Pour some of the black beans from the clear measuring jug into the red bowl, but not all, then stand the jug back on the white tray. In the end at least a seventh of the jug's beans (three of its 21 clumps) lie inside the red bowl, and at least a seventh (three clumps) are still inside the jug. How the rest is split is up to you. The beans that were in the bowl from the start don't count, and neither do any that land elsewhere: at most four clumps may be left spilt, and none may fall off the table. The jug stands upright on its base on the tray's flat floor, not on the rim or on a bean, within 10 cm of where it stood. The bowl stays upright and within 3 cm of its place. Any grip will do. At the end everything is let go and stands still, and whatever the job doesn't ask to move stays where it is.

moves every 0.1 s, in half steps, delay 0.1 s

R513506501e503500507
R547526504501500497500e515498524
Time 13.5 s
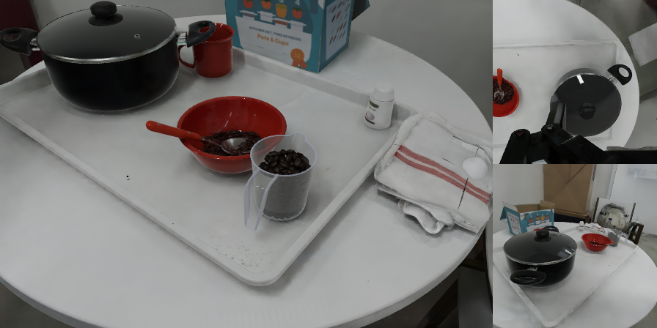C541 R415491394497600507424493565088e364406283

R604558504500498496500e533496551
R666596497499494492500e560496579
R720634480498492490500e592498600
R669610484498492494500e580500581
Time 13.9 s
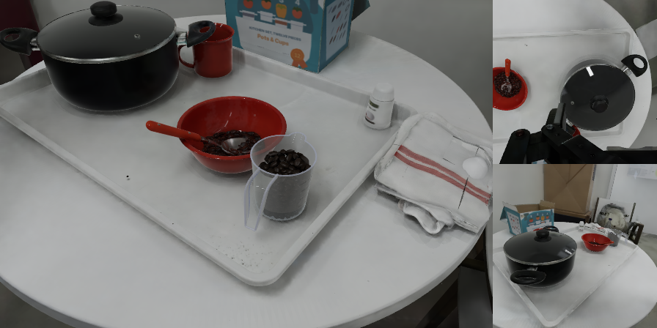C541 R429498393500600508424495565088e368405288

R686632467498490494500e604510582
R704650443501486491500e630522575
R661612455501488493500e603520554
R680642421501488493500e631532547
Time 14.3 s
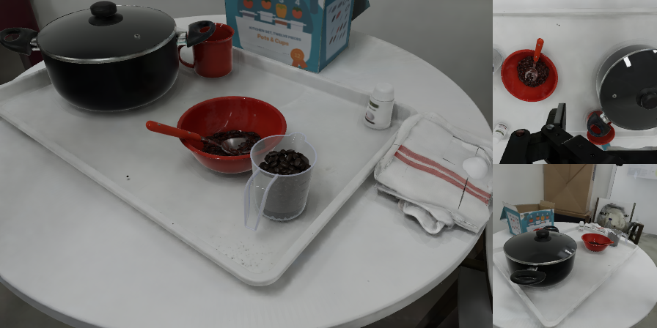C541 R458519386503600508422497563088e383406299

R687664394503484492500e654548530
R648626418504486494500e626540516
R661654383508486494500e654558495
R657672364512486493500e668574472
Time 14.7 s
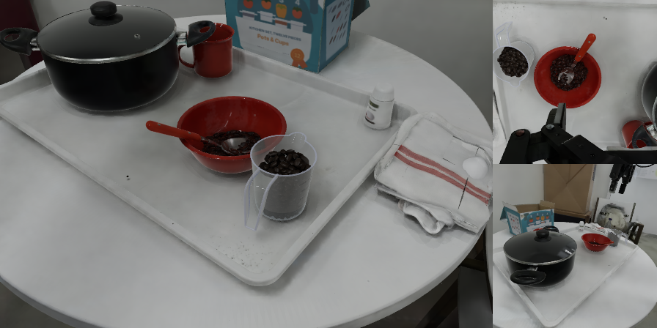C541 R481539371506599509419499559088e400411303

R645680349513484490500e672588449
R620676353516486491500e661596429
R591652377516488491500e634594421
R566614411515490489500e602580428
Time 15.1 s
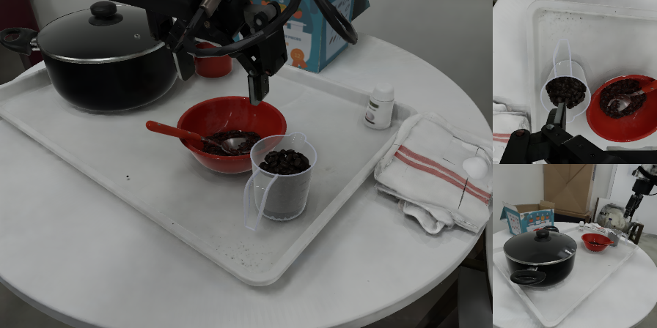C541 R500565346509599515417499555088e422421297

R546572450511492491500e564558447
R529532486508492492500e535534470
R520506507505494496500
R516492513503494497500
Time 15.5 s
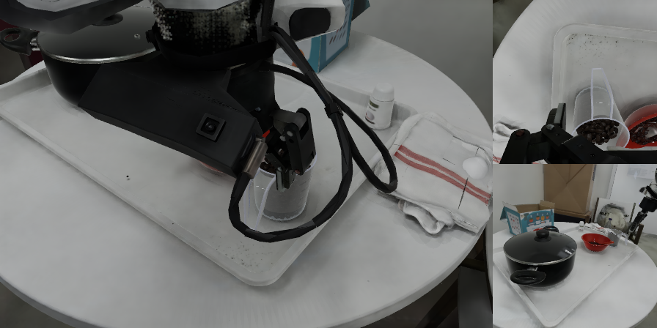C541 R505578335511597520416499554088e433430288

R513490510500496496500
R512492503
R511494500
R508494499
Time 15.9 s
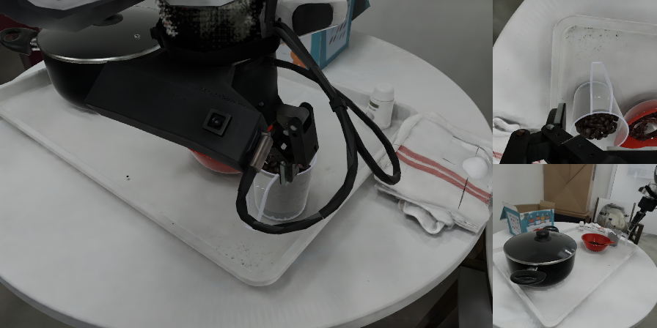C541 R506578337512597521415499553088e433431288

R506496499
hold
hold
hold
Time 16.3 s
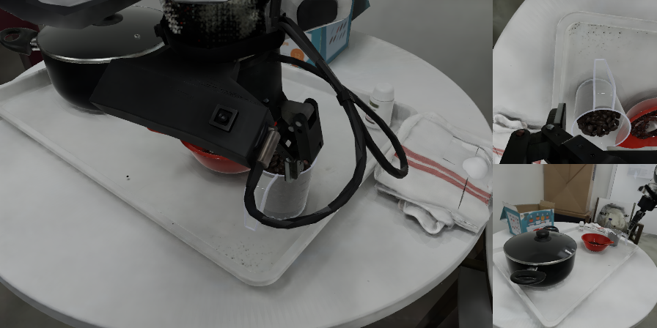C541 R507577337513597521415500552088e434431288

hold
R500510500500498500465
R500518500500498500465
R502536504500498500468
R503548507501500502478
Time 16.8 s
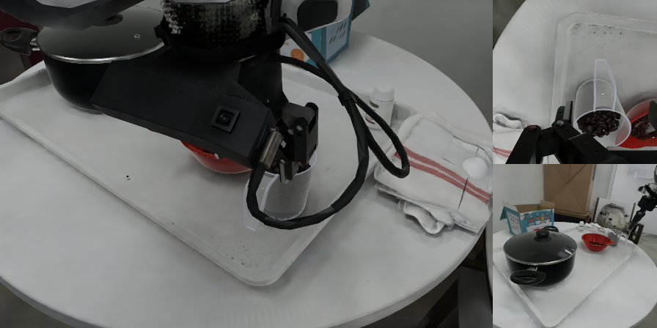C541 R507578337513597521414500551071e434431288

R505554513501500502487
R508544514
R510540513
R509534511
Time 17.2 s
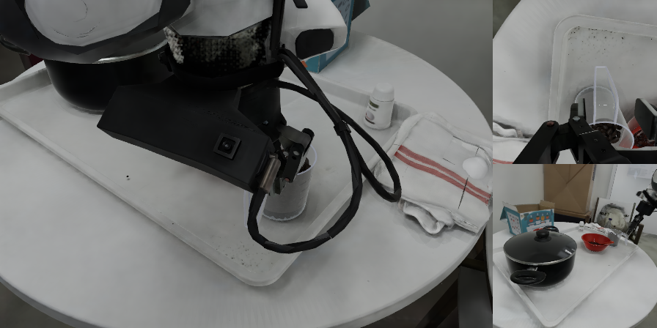C541 R507583337512597521414499551053e437435289

R508530509
R508530509
R507526510
R507526510
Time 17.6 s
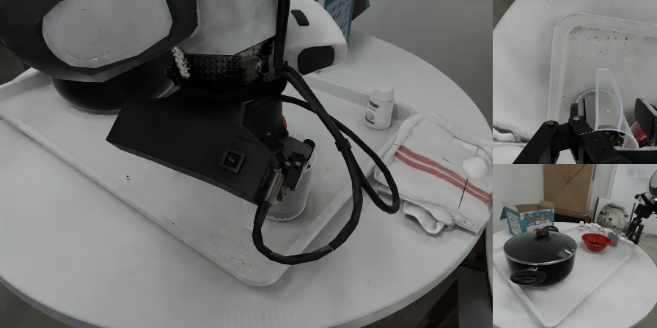C541 R508587338512597521414499551053e439438290

R506526508
R506522508
R505518507
R504514505
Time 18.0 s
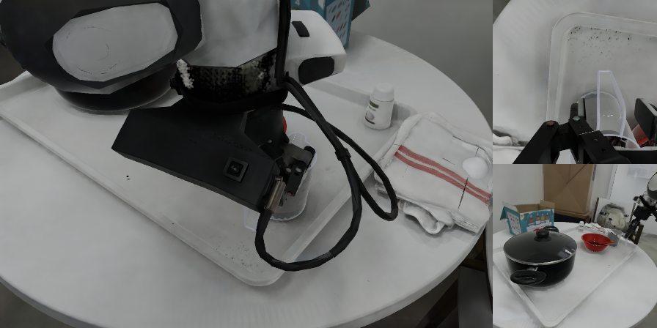C541 R508589338512597521414499551053e440439291

R504510505
R504508505
R502506506
R502506504
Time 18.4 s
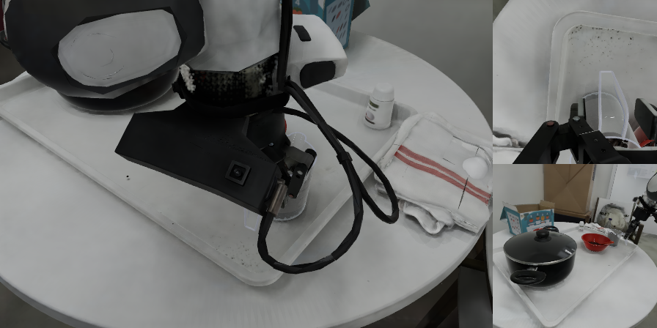C541 R509590339512597521414500551053e441440291

hold
hold
hold
hold
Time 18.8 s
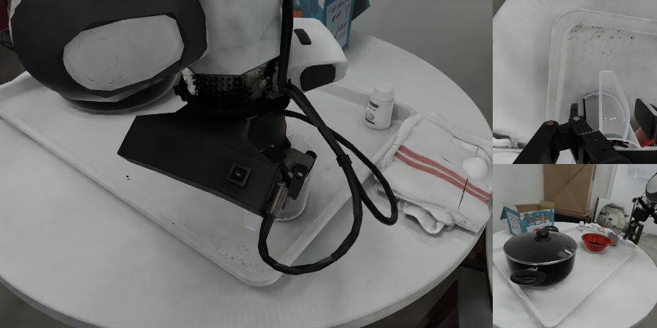C541 R509591339512597521414500551053e441441291

hold
R498498501500500500460
R498496501500500500460
R498498501500500500460
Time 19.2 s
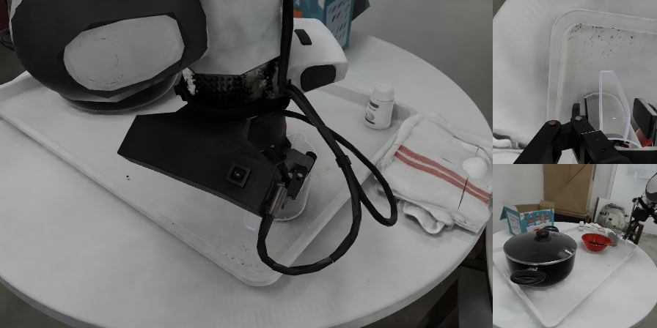C541 R509591339512597521414499551045e441441291

R498498501500500500460
R497498499500500500469
R497496499500500500475
R497498499500500500475
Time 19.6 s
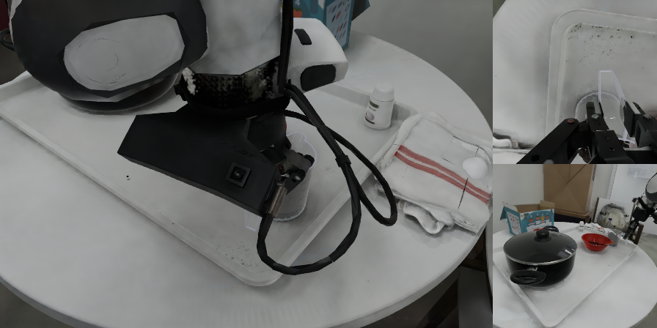C541 R509591339512597521414499551025e441441291

R497498499500500500475
R498488501
R500478500
R505452496494490502490
R511428491489480505490
R519414488481468510490
R523410484475460513490
R527416486472454512490
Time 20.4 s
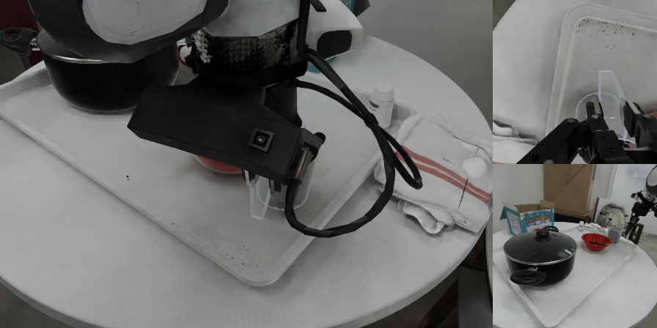C541 R511584339508598516410500544025e439437292

R527428491471452513490
R524442501468452511490
R522452506468452511490
R524458511466452508490
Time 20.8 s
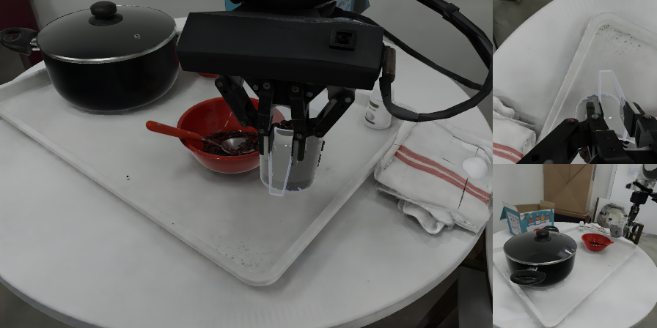C541 R515573338502600502403501524025e435433295

R525460513466452508490
R524466516466454506490
R524470520465454504490
R524478527464454502490
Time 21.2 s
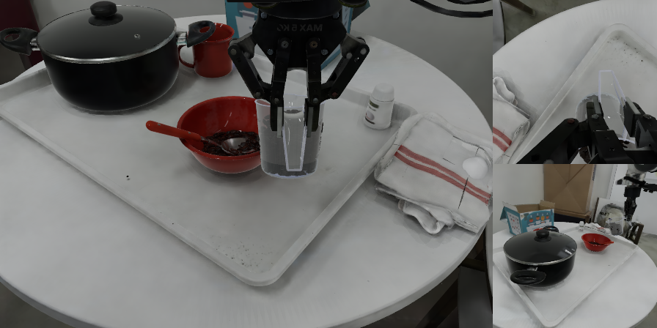C541 R518567341502599485400502501025e434433301

R524484531464454502490
R521490534463454500490
R520492537463456500490
R517494540464456498490
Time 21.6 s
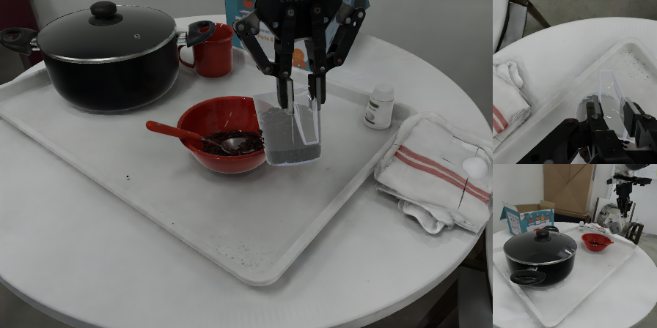C541 R520564346510594469402503479025e434435309

R515494541464456496490
R514496542465456493490
R512496543464458492490
R508496544465458489490
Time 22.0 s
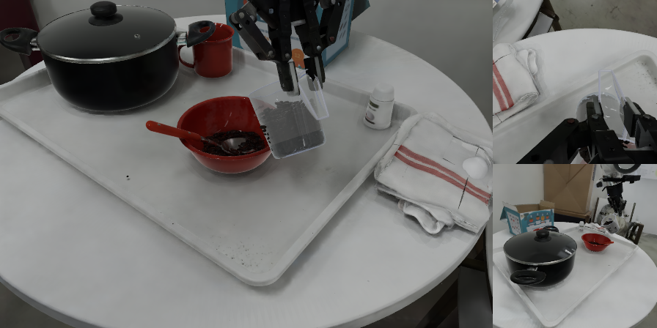C541 R522563353524587457410504457025e432437317

R505496543465460489490
R501496543465462484490
R499496544466464482490
R496498541469464478490
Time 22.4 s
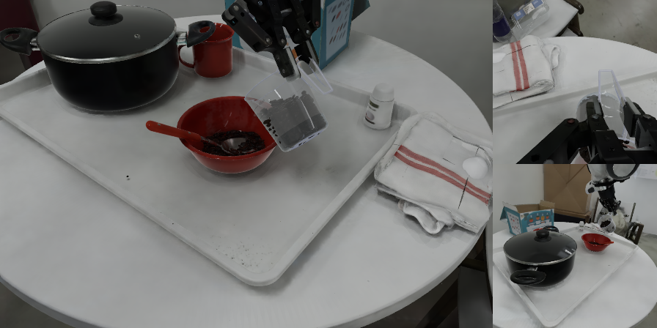C541 R522562361542577451422502438025e430439324

R490498539471464478490
R485498532473466477490
R483496522474470479490
R486494513480476483490
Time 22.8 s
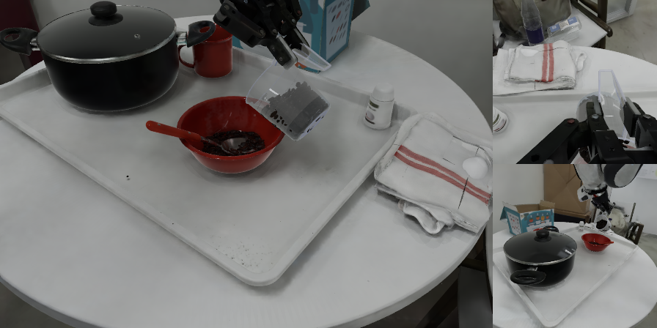C541 R521562370561564452437502423025e426441331

R488494507482480484490
R490492502485482485490
R489492500485484485490
R488492497487490490490
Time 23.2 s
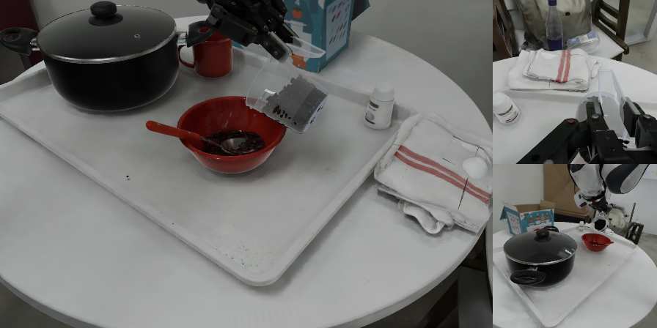C541 R520561374572554457448502415025e423441334

R487492495489490489490
R488490497488488488490
R489490494488490488490
R488490492491492489490
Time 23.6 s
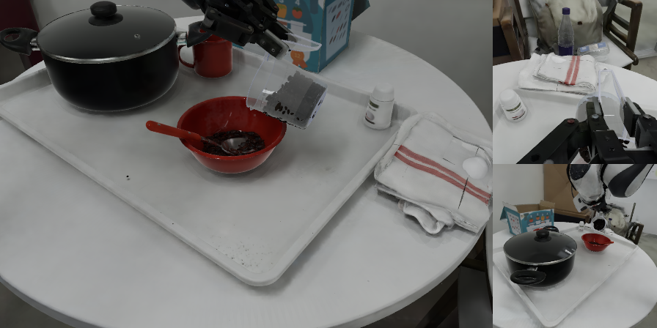C541 R519561376578548461455501411025e422441336

R491490489493496494490
R494490485494500496490
R496490484
R496490484
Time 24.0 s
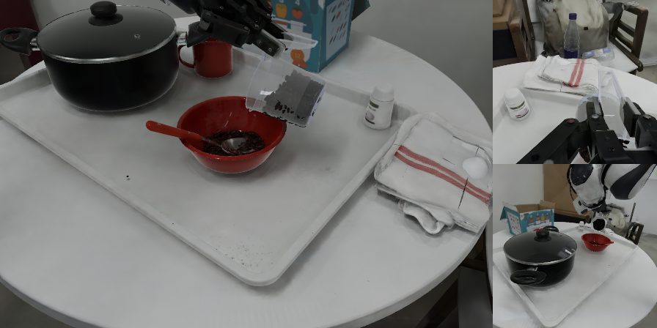C541 R518561376581545463458501409025e421441337

R496490484
R495492487
R496494491
R496494495
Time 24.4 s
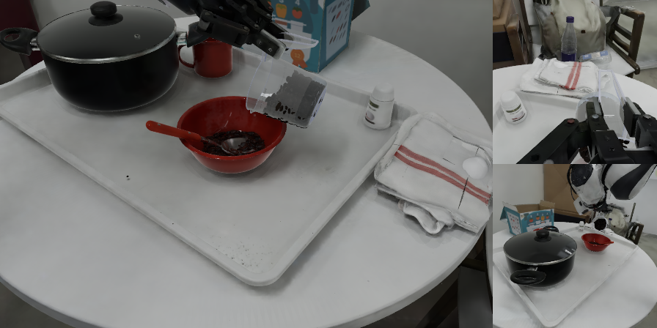C541 R518560375581544461457500410025e420441337

R497496497
hold
hold
hold
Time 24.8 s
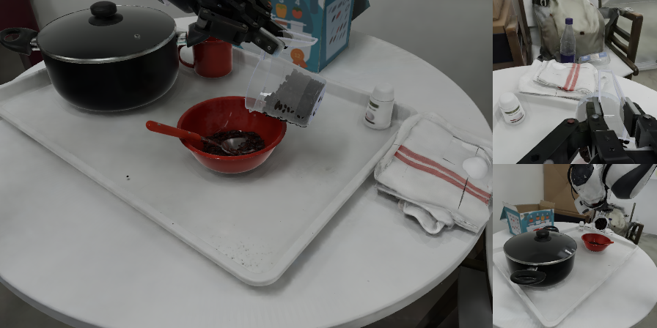C541 R517560375581543461457500410025e420440337

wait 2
R498500501499500498490
R494500502498500494490
R488496507495500487490
R481496512491500478490
R477496516488500472490
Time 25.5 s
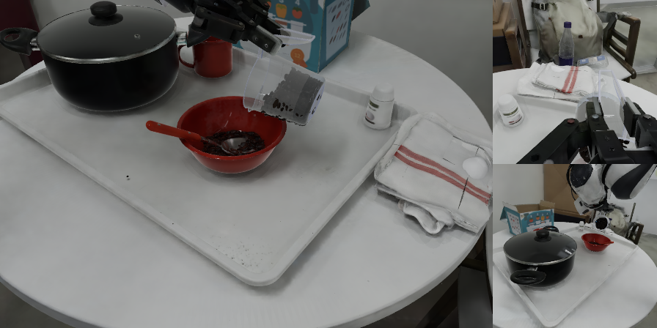C541 R516558374582540460456499410025e419440338

R476502521487498471490
R480506519487498471490
R488508518490498472490
R496506517492498475490
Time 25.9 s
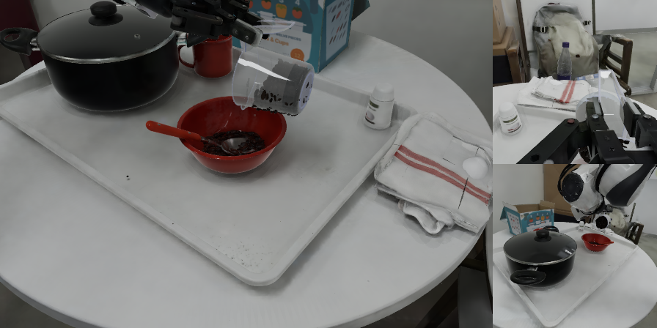C541 R510556376586526457456498410025e416443343

R503506516493496479490
R505502517494496481490
R505502517495498483490
R505498517495498483490
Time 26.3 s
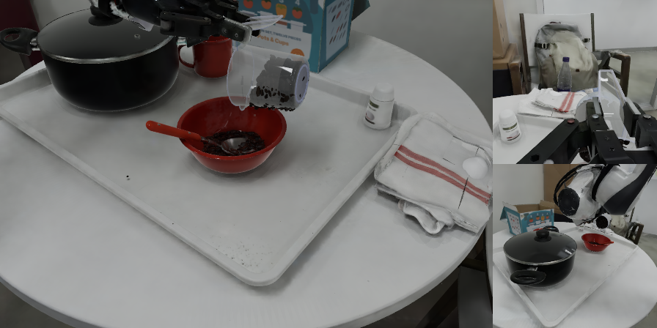C541 R508555376588516456456498410025e413446347

R504498520495498483490
R506498519496498484490
R505502517496498486490
R509506516500498489490
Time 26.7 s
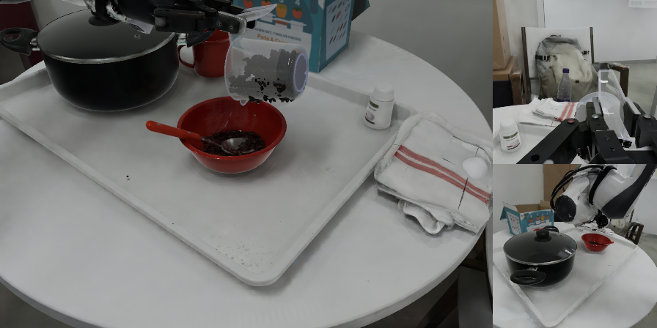C541 R506553377589509456456498410025e412447349

R512510512501498491490
R514512512502498495490
R515512511
R514514512
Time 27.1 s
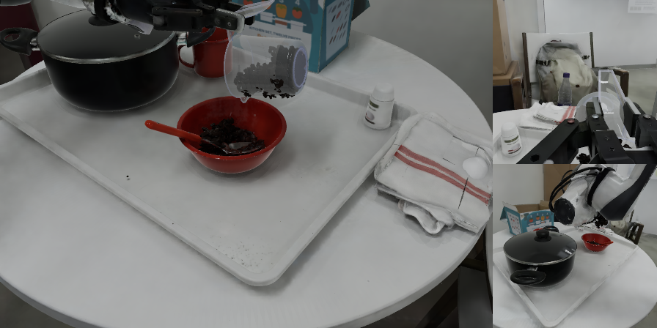C541 R506552378589507456456499410025e411448350

R514514512
R510514509
R507512506
R503508503
